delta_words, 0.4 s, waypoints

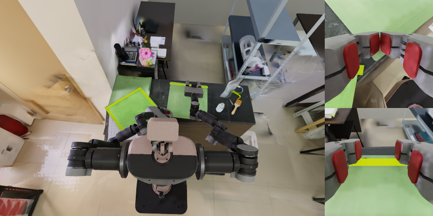R 281 1224 973, 11 50 86, 99 2 -15, 73. L 72 1234 665, 50 73 46, 66 2 -75, 11. Camera 1250, 1 87 50, 100 -1 0

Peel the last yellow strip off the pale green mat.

R down 6 ccw 1 open 1 L down 2 near 2 tipnear 1 tipleft 1 close 1
